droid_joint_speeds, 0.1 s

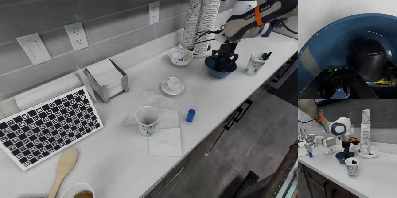R joints -15 28 -4 -107 3 133 -140, 602 -206 33, -1 1 -100, -87 -50 1, 45. Camera 273 600 581, 52 -43 -74, -63 -78 1

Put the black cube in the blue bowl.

[0.01, 0.01, -0.01, 0.02, -0.01, -0.02, 0.01, 0.25]
